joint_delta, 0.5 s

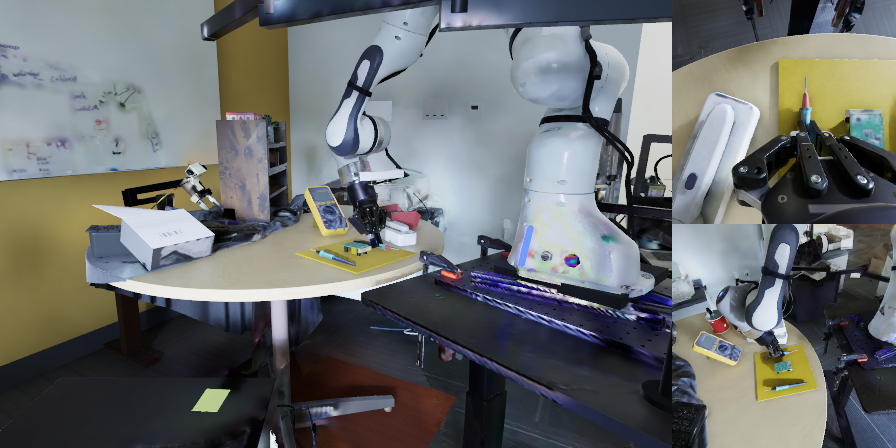R joints -1 35 3 -121 -4 131 -2, 450 11 18, -41 -3 -91, -9 100 0, 11. Camera -335 761 304, 77 -60 -21, -62 -79 -1

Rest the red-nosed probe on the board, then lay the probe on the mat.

R500500501500501499500525
